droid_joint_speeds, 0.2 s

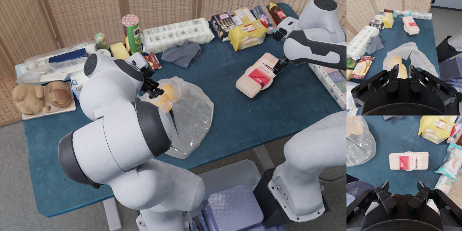R joints 15 -35 -29 -160 -16 134 -76, 364 -316 233, 12 7 -99, 51 -86 0, 85. L joints -35 -23 38 -158 -40 140 63, 402 163 211, 14 -62 -77, -96 -26 3, 31. Camera -339 299 1254, 50 -13 -86, -26 -97 0

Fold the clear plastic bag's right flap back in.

[0.00, 0.00, 0.00, 0.00, 0.00, 0.00, 0.00, 0.00, 1.13, -0.66, -1.00, -0.02, 1.71, -0.67, -1.43, 0.15]
